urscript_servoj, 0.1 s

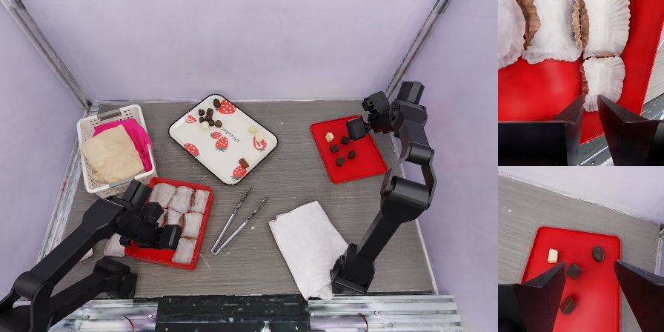R joints -22 112 85 -31 -24 -37, 473 -423 132, 60 20 -78, 36 -93 4, 50. L joints -22 56 31 -60 25 -13, 101 185 65, -9 -42 -90, -17 -89 43, 15. Camera -115 -48 920, 48 0 -88, -1 -100 0
servoj([-0.3889, 1.9593, 1.4826, -0.5444, -0.4194, -0.6531]) # right
rq_move(107) # right
servoj([-0.3880, 0.9829, 0.5474, -1.0519, 0.4396, -0.2209]) # left
rq_move(211) # left

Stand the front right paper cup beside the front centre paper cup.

servoj([-0.4565, 0.9838, 0.4760, -0.9328, 0.4322, -0.3105]) # left
rq_move(208) # left
